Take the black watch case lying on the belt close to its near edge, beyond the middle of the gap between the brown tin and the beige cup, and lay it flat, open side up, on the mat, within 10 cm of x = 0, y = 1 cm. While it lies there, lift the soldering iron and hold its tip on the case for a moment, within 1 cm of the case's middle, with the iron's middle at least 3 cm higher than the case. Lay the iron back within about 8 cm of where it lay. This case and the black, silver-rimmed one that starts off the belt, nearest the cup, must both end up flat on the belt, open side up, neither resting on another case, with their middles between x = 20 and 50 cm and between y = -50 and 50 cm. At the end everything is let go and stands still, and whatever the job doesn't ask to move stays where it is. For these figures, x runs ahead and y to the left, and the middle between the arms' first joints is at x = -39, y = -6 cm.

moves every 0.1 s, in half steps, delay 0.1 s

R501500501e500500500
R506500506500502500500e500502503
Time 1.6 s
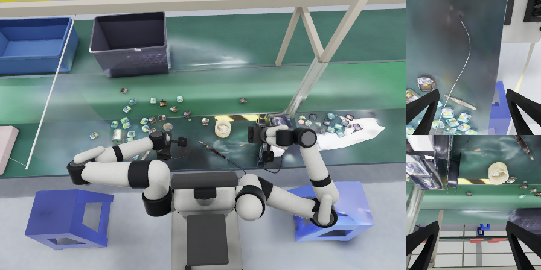C563 R561721364495583556400499494089e606717281 L454773364499600498505498400089e401686311

R511502511500506503500e501502504
R516502518500508503500e501504507
R521502524499510504500e501504510
R527502529500514506500e502506513
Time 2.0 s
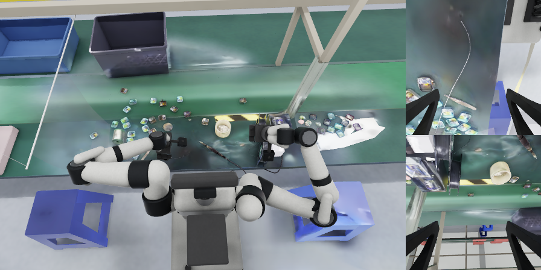C563 R564723368496583555400496499089e606718282 L454773364499600498505498400089e401686311

R531502534501516507500e502508513
R531504537500518508500e502510516
R533504541499518510500e503510520
R536506544499518510500e502510521
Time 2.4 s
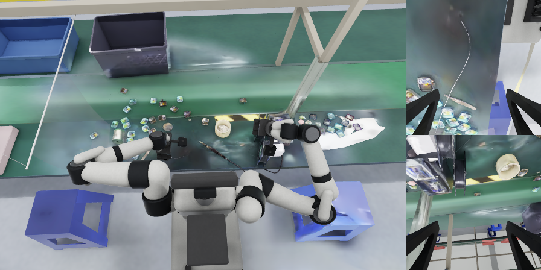C563 R569725374497584554401490510089e606720285 L454773364499600498505498400089e401686311

R536508546499520510500e502512521
R533512546497520511500e502512524
R529514548497520511500e500514525
R527516549497520511500e499514530
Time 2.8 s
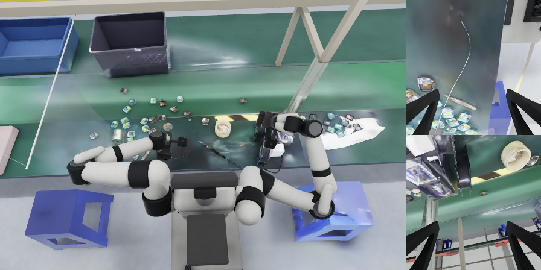C563 R575729383497586551404482523089e607722290 L454773364499600498505498400089e401686311

R520520551497518511500e499512533
R516520552497516511500e497512534
R506524554494514511500e496510538
R498522554494514511500e495508542
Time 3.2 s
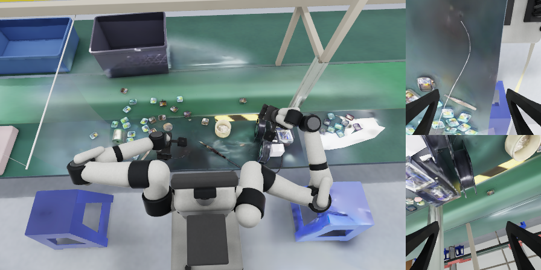C563 R578736392495588547409477535089e606725296 L454773364499600498505498400089e401686311

R488522552496512510500e495506542
R479522552496508507500e492506545
R469524551494506506500e490504547
R461520548496506504500e489500548
